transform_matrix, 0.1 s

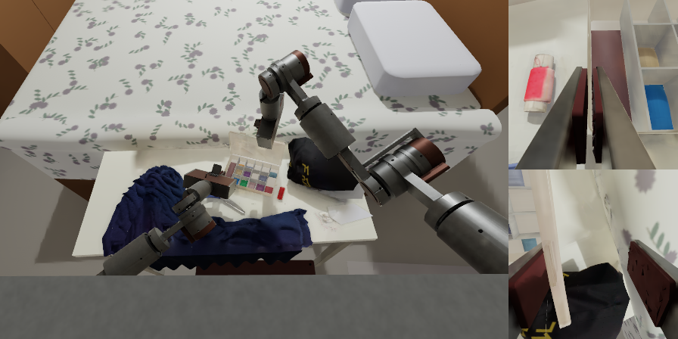R 598 -59 159, 26 -9 -96, 92 -28 28, 47. L 510 122 42, 68 -20 -70, -29 -96 0, 2. Base. Head 0 60. Camera 66 0 827, 51 0 -86, 0 -100 0
right matrix: 0.295 0.918 0.264 0.598 0.956 -0.281 -0.088 -0.059 -0.006 0.278 -0.960 0.159; gripper: 0.047
left matrix: 0.675 -0.286 0.680 0.510 -0.202 -0.958 -0.202 0.122 0.709 -0.001 -0.705 0.042; gripper: 0.002
base: 0.000 0.000 0.000
head: -0.001 1.049

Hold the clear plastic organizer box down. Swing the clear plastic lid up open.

right matrix: 0.293 0.921 0.257 0.605 0.956 -0.281 -0.081 -0.060 -0.002 0.270 -0.963 0.158; gripper: 0.046
left matrix: 0.675 -0.287 0.680 0.510 -0.204 -0.958 -0.202 0.122 0.709 -0.003 -0.705 0.042; gripper: 0.000
head: 0.000 1.047
